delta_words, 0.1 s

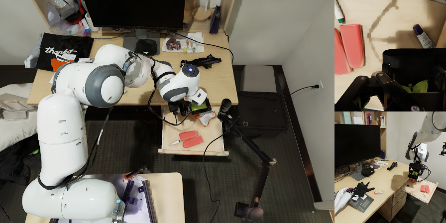R 95 1025 534, 1 100 2, -21 -2 98, 64. Camera 1080, 0 89 45, 100 0 0

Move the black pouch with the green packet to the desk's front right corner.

R right 32 down 1 away 38 tipnear 1 cw 1 close 40
